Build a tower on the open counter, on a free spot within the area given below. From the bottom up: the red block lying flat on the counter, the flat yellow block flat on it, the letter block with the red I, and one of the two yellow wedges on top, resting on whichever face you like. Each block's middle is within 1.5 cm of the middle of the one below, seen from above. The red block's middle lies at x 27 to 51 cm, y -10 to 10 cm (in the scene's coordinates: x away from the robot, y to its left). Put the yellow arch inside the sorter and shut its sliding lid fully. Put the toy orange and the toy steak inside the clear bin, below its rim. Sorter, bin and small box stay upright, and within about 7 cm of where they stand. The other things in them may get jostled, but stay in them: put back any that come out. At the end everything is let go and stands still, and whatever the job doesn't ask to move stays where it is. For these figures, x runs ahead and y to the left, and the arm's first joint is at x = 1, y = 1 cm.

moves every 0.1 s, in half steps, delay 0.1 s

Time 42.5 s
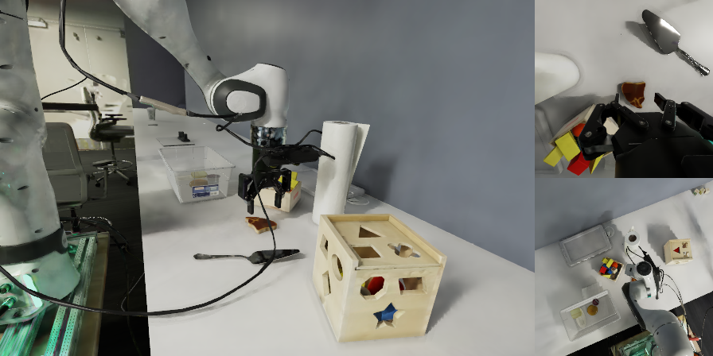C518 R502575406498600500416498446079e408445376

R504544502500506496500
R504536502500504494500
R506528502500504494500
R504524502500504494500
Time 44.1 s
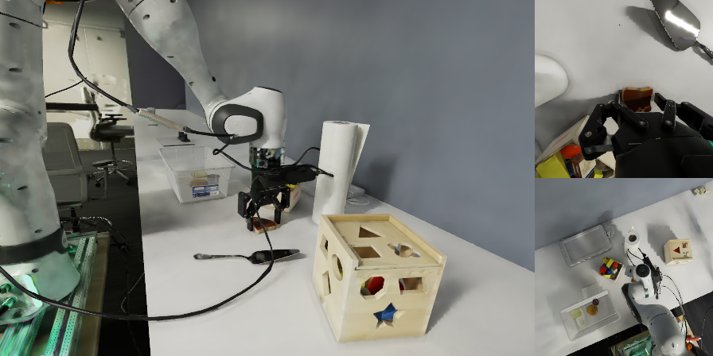C518 R503586407500600500415500448079e414447380

hold
hold
hold
hold
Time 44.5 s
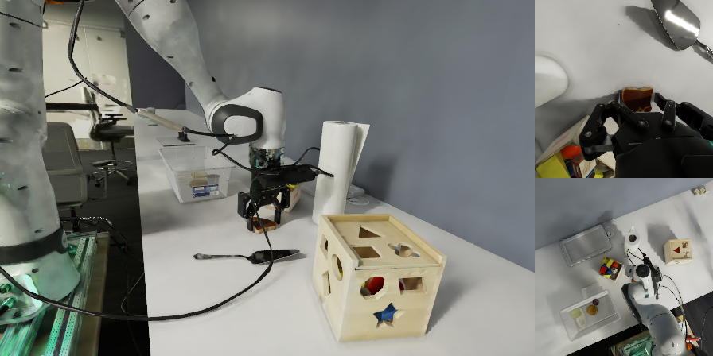C518 R503586407500600500414500448079e414447380

R498496500500500500460
R498496500500500500460
R498496500500500500460
R498496500500500500460
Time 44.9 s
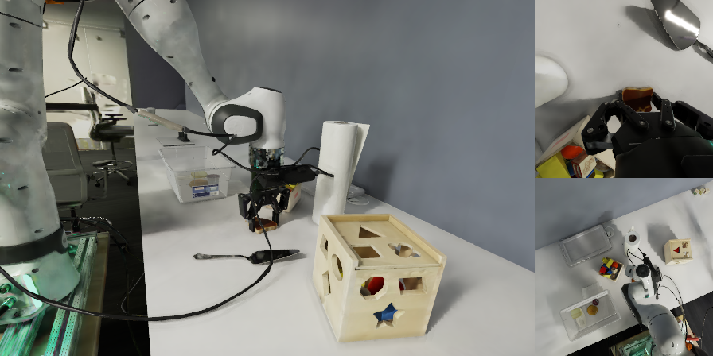C518 R503586407500600500414500449064e414447380

R498500500500500502460
R498500500500500502460
R498500500500500502460
hold
